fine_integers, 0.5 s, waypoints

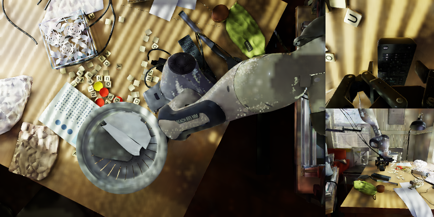R 515 56 19, 8 34 -94, -96 28 2, 76. Camera 533 94 1313, 0 -4 -100, -100 -1 0
51518,5623,1913,-17069,22822,3316,7558

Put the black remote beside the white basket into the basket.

51783,5314,1823,-17045,22849,3007,2202
